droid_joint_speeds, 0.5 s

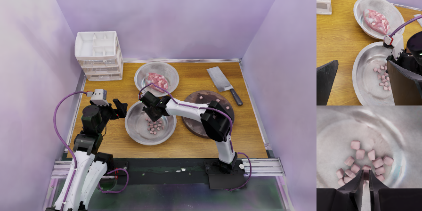R joints 55 117 87 -33 7 12, 270 69 54, 34 30 -89, 67 -74 0, 9. L joints -11 30 36 -19 4 -17, 251 236 247, 94 -25 -25, -17 -94 30, 86. Camera -169 45 965, 50 -1 -87, -1 -100 0

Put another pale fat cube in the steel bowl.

[0.00, 0.00, 0.00, 0.01, 0.01, 0.00, 0.61, 0.00, 0.00, 0.00, 0.00, 0.00, 0.00, 0.00]
